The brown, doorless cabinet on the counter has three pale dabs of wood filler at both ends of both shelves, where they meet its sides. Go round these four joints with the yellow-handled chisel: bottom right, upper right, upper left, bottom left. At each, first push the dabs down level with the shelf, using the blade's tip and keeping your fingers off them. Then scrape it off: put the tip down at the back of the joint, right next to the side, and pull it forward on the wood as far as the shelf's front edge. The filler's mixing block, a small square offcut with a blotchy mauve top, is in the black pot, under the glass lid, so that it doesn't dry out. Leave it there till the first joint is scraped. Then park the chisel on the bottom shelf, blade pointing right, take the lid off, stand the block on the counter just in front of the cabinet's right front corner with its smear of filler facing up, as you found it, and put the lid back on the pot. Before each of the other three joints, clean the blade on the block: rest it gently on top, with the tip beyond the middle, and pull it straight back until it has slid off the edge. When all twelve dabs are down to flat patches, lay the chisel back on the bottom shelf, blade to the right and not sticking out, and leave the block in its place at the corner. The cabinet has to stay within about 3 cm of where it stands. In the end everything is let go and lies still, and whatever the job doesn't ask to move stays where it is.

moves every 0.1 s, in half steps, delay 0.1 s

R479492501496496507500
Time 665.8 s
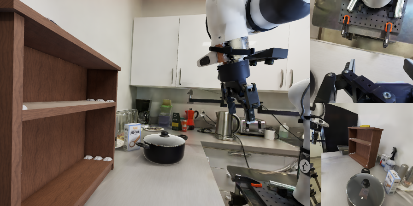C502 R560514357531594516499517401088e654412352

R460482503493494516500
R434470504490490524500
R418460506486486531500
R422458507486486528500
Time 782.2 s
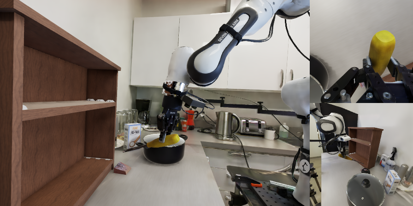C502 R509541392487599499444492418035e610410367

R523474557494470494490
R520480565494468494490
R517488571494464494490
R504516564494470494490
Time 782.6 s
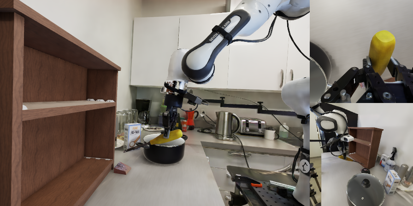C502 R513539402491600495460492409035e609410368

R490544558497478494490
R486544540501488496490
R479554527504494496490
R473550521
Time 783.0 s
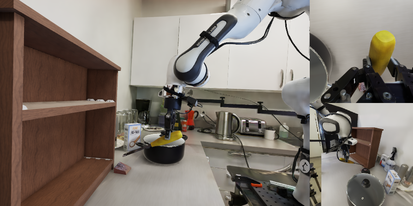C502 R513545407494599492469490405035e602412367

R472536517
R475524517
R480514517504502501490
R483506517
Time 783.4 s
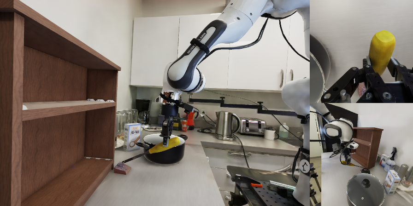C502 R512551407496600492470491405035e595414365

R484502516e490506507
R486502514501504501490
R489502514
R490502516
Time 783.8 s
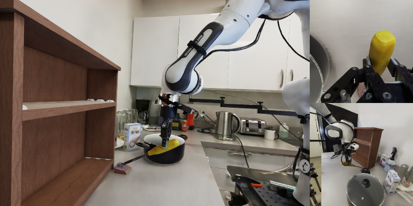C502 R511553408497600492470491405035e593415366

R489504514
R489504511503502500490
R486506511
R500500500500500500490
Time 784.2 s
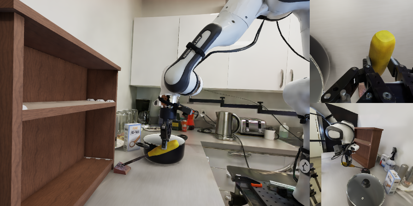C502 R511554408497600492470491405035e592416366

R500500500
hold
R499496501
R500494503
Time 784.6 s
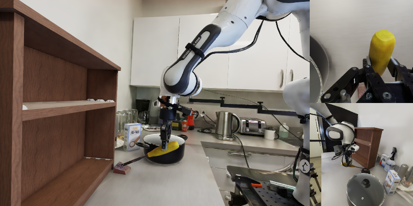C502 R511555408498600492470491405035e591416366

R500494503
R500494503
R497484503
R496472504
R490470510
R487472516
R487476518
R489480517
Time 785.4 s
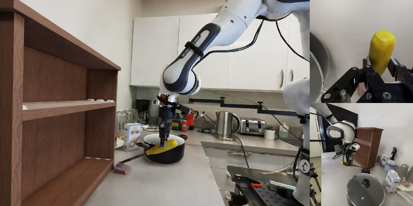C502 R509553409496600492470491405035e591416366

R492486514
R496496510
R500504508
R501510507
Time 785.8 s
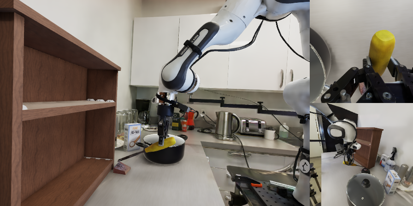C502 R508551410496600491470491405035e591416366

R500514506
R499512504
R496508504
R496504504
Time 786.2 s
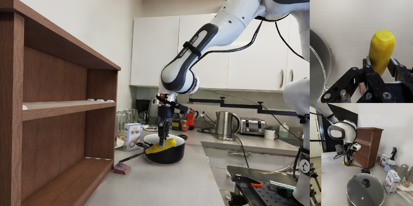C502 R508553410497600491469491405035e590417366

R493500504
R493500504
R493500504
R496500504
hold
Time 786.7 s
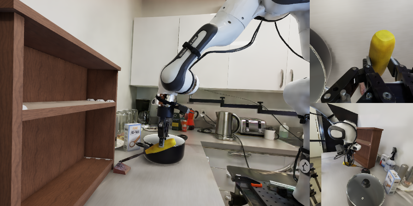C502 R508553411497600492470491405035e590417366

hold
hold
hold
hold
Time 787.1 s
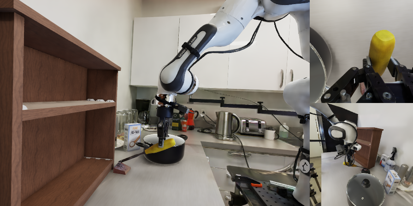C502 R508553411497600492470491405035e589417366

hold
R501502499
R500504500
R500506500500500497490
R499508501
R497510500
R497510500
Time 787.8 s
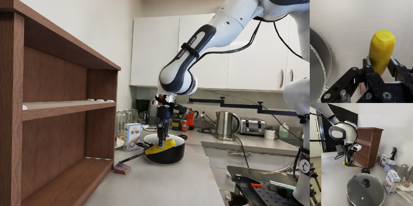C502 R508554411498600492470491405035e589417366

R497510500500500497490
R500500500500500500490
hold
hold
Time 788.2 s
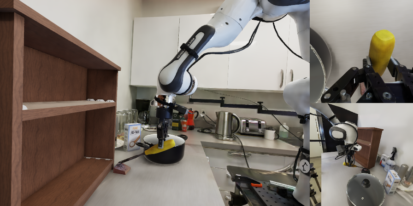C502 R507554411498600492470491405035e588418366

hold
R508502497
R516504496
R527506493
R540508489
R551512486
R555510484
R559510483
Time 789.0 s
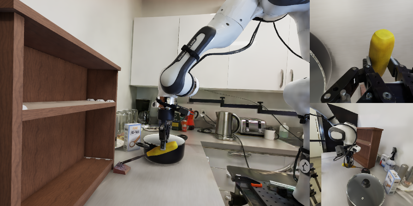C502 R511557410500600491470491405035e589417366

R559508483
R558502482
R558498482
R555492482
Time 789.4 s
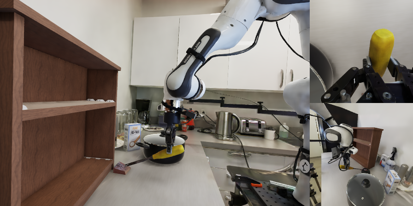C502 R518559409500600490469491405035e592416367

R555488482503498506490
R555450482503498506490
R557412483
R542374477499502510490
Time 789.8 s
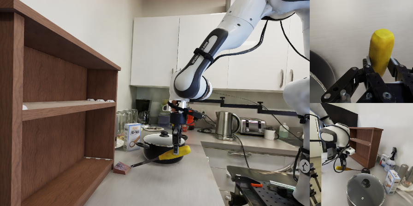C502 R525557409501600493471494405035e600413368

R533350465490504513490
R516342456484506516490
R503342455482508518490
R493348459482508518490
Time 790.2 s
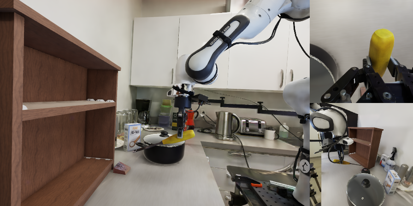C502 R526536406496599487470487406035e620409372

R487350465483508517490
R482352470484508516490
R479354470484508516490
R476356470483510514490
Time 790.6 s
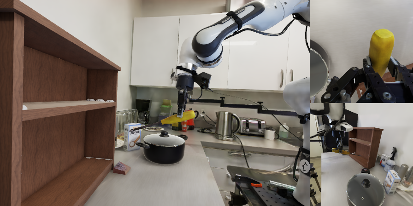C502 R523514403486597479469476408035e636409374

R475356469483510514490e554508497
R470358470482510513490e541506496
R469360472482510513490
R452386486484510510490
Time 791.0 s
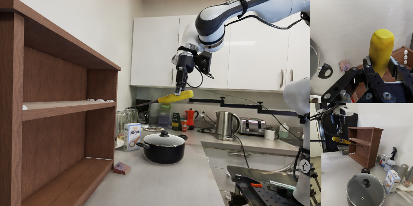C502 R519496399479593471469466411035e642410374

R436410499486510508490
R421456511492510503490
R414492521496508499490
R424516523499506496490
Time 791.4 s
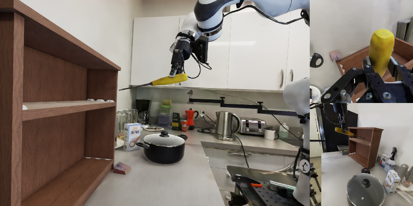C502 R510481400471589466468457416035e639410374

R429526523500504494490
R435524523
R445518521
R459512518501504499490
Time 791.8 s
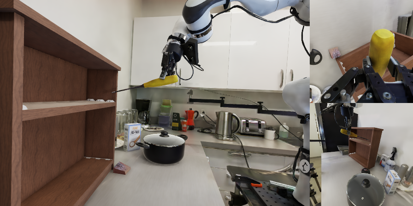C502 R502484403472590465466457416035e629409374

R472506514
R483502511501504499490
R487500510503504500490
R490500507500506500490
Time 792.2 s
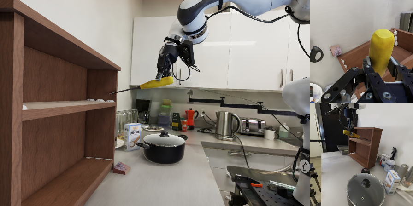C502 R500485405472590466465458416035e625409373

R490502507500506500490
R492502508500508500490
R490502510501508499490
R489502508501508499490
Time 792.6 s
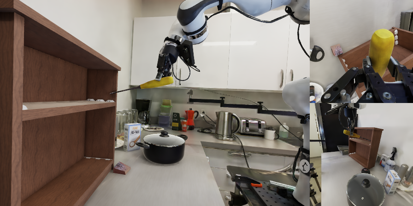C502 R500485406472590466464458417035e625409373

R487502510501508499490
R489504511501510499490
R487504513501510499490
R500500500500500500490
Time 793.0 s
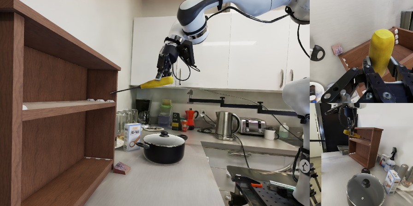C502 R500485407471590467464458417035e625409373

hold
hold
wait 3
R496506490499500501490
R492514480496498504490
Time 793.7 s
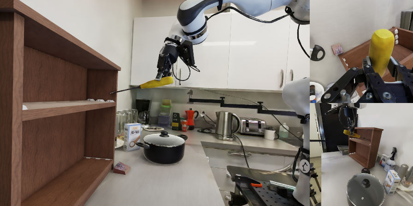C502 R500485407471590466464458417035e625409373

R490518479496496504490
R489522480496496504490
R489524494501500501490
R487526507506504500490
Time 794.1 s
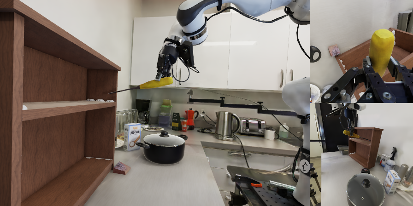C502 R499486404471589464466455417035e625409373

R487526510506506500490
R489526508506504500490
R492526506
R493526504503504500490
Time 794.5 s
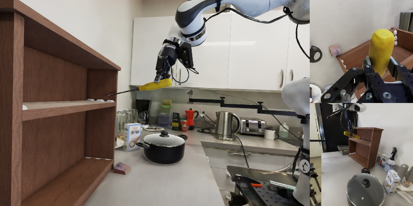C502 R499488405472589465465457417035e623409373

R492526503
R492526503501504499490
R490526501
R490526501
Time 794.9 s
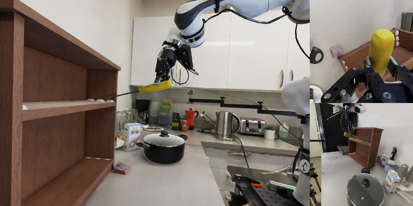C502 R499490405473590466464457417035e622409373

R490524501
R490524501
R490524501501502501490
R492526500
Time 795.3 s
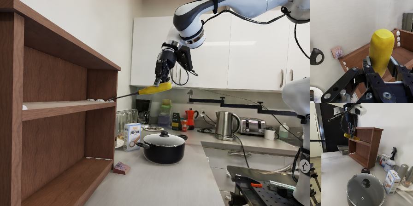C502 R499491405473590465464457417035e621409373

R492528500501502499490
R492530500
R490530501
R490532501
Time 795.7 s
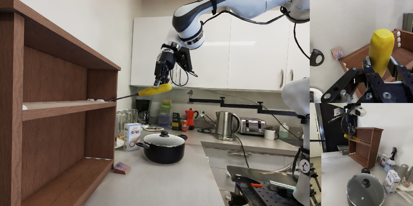C502 R498493405474590465463457417035e620409373

R492516503
R492502503501502499490
R493500504
R493500504
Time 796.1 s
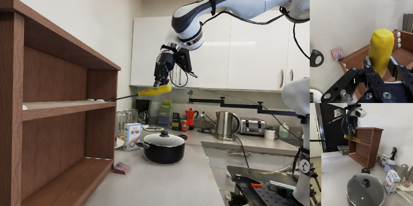C502 R498493405474590465464457417035e619409372

R493502504
R493504501
R494504500
R494504500
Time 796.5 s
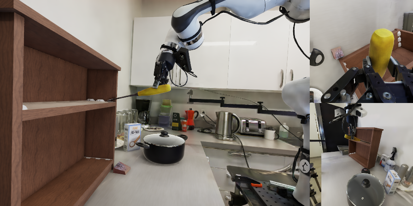C502 R498493406474590465464458417035e619409372

R497502500
hold
hold
hold
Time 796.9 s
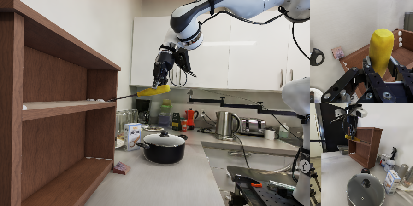C502 R497493406475591466463458417035e618409372

hold
R497500486499498507490
R494498472497496514490
R475490480501498513490
R458482491504500510490
R451484504506500508490
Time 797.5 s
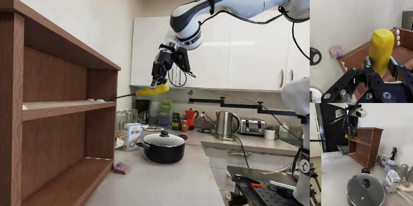C502 R494493404472590465464457417035e617409372

R445490513507502504490
R459504507501498504490
R475516497497494506490
R487520501500496503490
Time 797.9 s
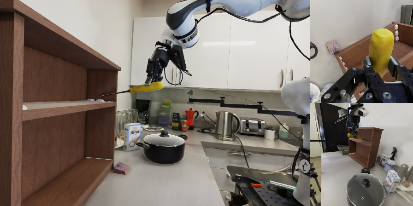C502 R489491403470589465464456418035e613409371

R493518513506498500490
R496514516
R494512514
R496514513504498501490
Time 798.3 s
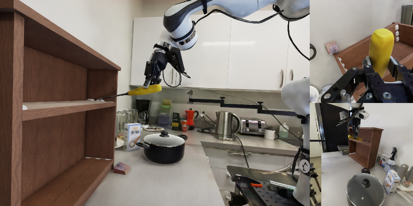C502 R488494404471589465463456418035e611410370

R496514513
R496516513
R496518513503498500490
R496520513
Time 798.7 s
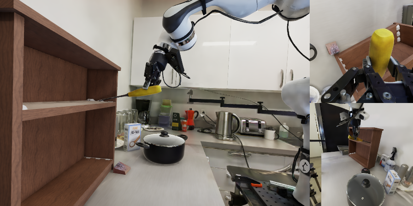C502 R488495404472590466463457418035e610410370

R497520511
R500500500500500500490
R500500500
hold
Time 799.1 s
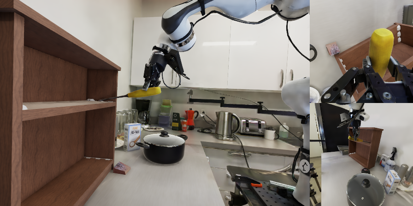C502 R488496404472590466462457418035e609410370

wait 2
R496494499501498504490
R492490500503494508490
R466482503504496507490
R442474507504496507490
R428480516507500504490
R422494524510500499490
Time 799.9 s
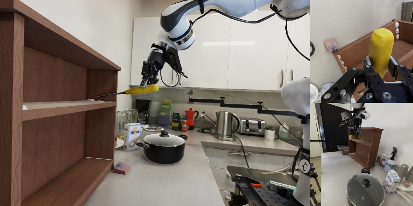C502 R482492404469589467463456418035e606411369

R448512510503494500490
R473524493496490501490
R492526500497492500490
R499520513501496499490
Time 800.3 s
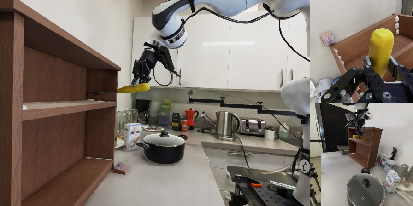C502 R476494404470589467464457417035e599413367

R501512516
R500510511
R501512510500496500490
R500514508
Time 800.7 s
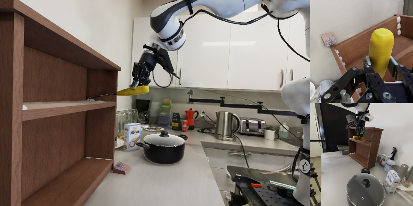C502 R476495405471590467463458417035e598413367

R500516508499496499490
R499516507
R501518507
R501520507
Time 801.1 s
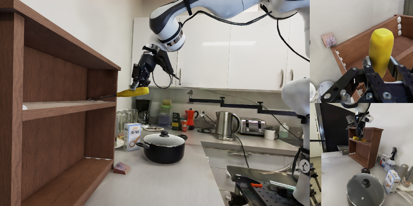C502 R475497405471590467463457417035e597414367

R501520507500496497490
R500500500500500500490
R500500500
hold
